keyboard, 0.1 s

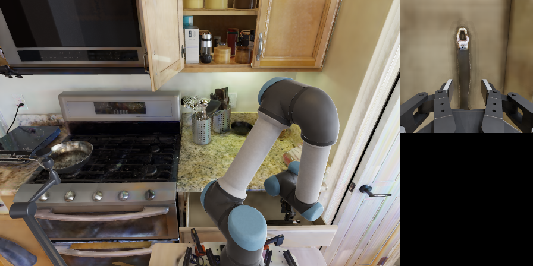R 413 913 748, 0 100 -1, 0 -1 -100, 42. Camera 820, 0 52 86, 100 0 0

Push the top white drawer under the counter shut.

> d5 r8 s7 e4 j1 x6
